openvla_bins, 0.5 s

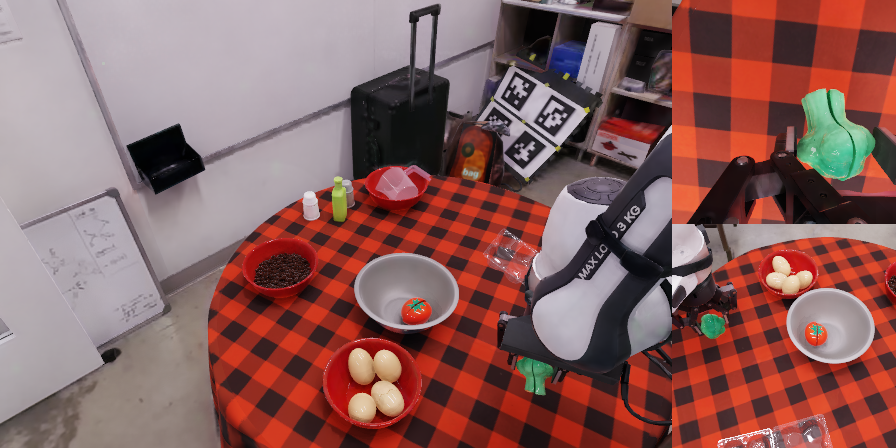R 308 225 701, 6 78 63, -89 -24 39, 53. Camera 718, -5 -78 -62

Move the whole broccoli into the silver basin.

98 98 141 128 95 93 40
